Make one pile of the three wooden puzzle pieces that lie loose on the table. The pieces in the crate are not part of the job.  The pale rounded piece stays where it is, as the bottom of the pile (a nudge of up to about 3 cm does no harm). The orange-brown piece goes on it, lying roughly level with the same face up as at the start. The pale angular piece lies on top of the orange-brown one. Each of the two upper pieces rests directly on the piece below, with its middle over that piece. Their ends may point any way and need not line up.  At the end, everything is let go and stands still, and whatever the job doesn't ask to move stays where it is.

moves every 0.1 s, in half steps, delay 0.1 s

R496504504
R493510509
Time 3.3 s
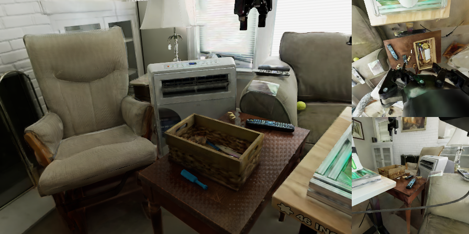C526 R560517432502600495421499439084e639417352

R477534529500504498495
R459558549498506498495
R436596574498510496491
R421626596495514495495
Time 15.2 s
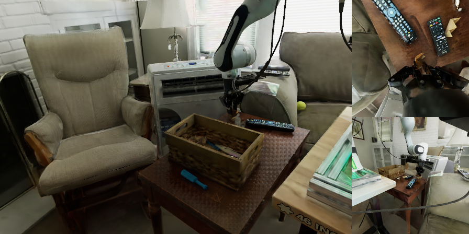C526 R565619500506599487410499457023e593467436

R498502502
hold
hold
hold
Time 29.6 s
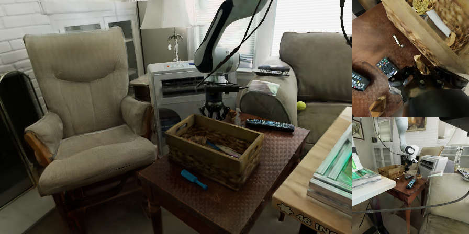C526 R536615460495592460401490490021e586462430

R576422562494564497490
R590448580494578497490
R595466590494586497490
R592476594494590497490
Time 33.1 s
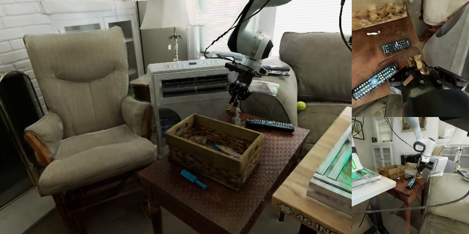C526 R564609501461591486451492587021e606460437

R496526498
R496518504
R495514507
R493508509
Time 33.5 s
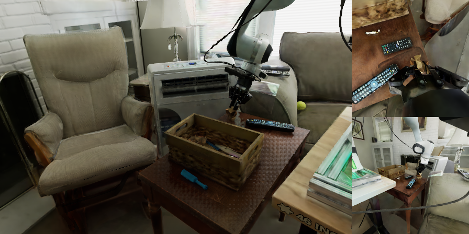C526 R564613499462591485451493587021e606462438

R493506511
R493504511
R493504511
R493504509
R495504509
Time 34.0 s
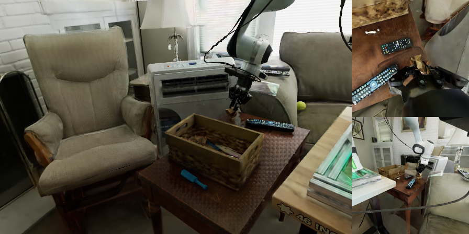C526 R564613499462591486451493587021e606462438

R495504507
R495502505
R496502502
hold
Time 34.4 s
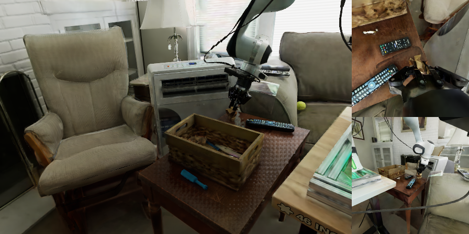C526 R564614500461591486451492587021e606463439

hold
hold
hold
hold
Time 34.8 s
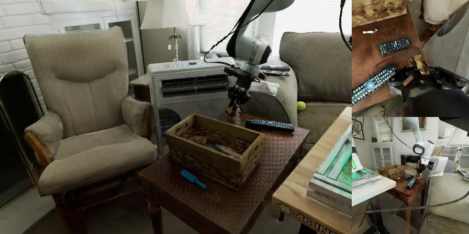C526 R563614500460591486451492587021e605463439

hold
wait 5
R502500498500500500525
R502498498500500500525
R502500498500500500525
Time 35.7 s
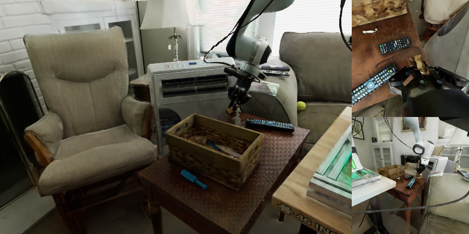C526 R564614500461591486451492587021e605463439

R500498500500500500517
R500492502500500500508
R500490502
R500476502
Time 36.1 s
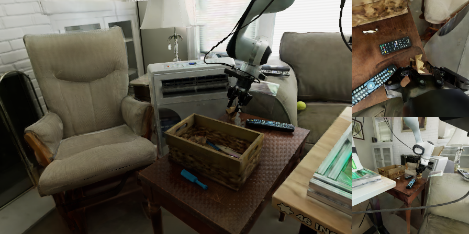C526 R564615500461591486451492587046e605463439

R498464502
R498440502
R500418500
R501396494
R504382485
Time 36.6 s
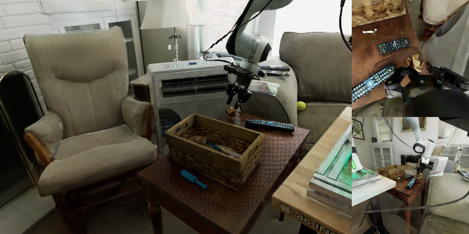C526 R563610503460591488450490586046e605461437

R505382477
R509388473494502497500
R511410471493502495500
R513432470493502495500
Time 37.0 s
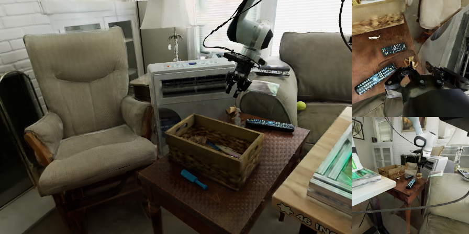C526 R562596504459590488450489586046e606452433

R513456470493502495500
R513472472493502495500
R513482474493502495500
R511484477493502495500
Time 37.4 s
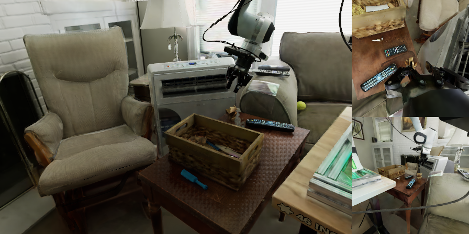C526 R562591503459590488450489586046e606448430

R511484477493502495500
R510484479495502495500
R508484483
R505486487
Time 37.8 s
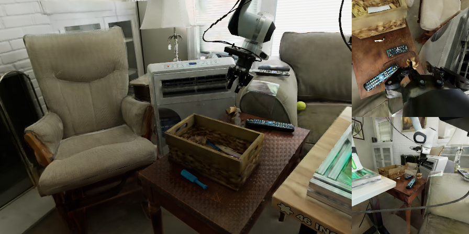C526 R563590502461591487451491586046e606447429

R503490492
R502496496
hold
R500504502
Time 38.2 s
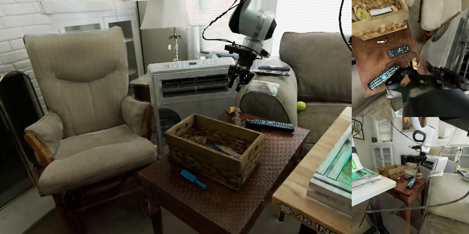C526 R564588500461591486451492587046e606445428

R500506504
R498504504
R498504504
R498504504
R498504504
R498504504
R498504504
R498504504
R498504504
R498504504
R498504504
R498504504
R499502506
R499502506
R498502504
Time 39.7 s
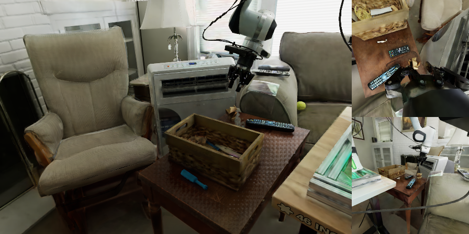C526 R564589500461591486451492587046e606445428

hold
hold
hold
hold
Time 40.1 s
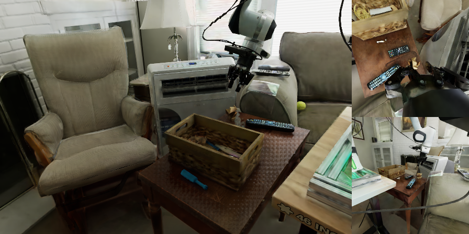C526 R564589500461591486451492587046e606446428

done
